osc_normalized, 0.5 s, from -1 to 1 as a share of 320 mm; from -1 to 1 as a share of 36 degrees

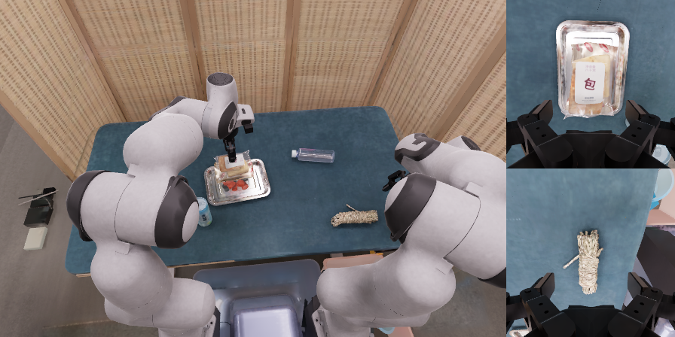R 341 -448 151, -3 34 -94, -100 -8 0, 85. L 520 105 229, 0 0 -100, -98 -21 0, 85. Camera -139 25 1130, 54 0 -84, -2 -100 -1

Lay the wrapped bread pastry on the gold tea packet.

[0.000, 0.000, 0.000, 0.000, 0.000, 0.000, -1.00, -0.001, 0.000, 0.001, 0.000, 0.000, 0.000, -1.00]
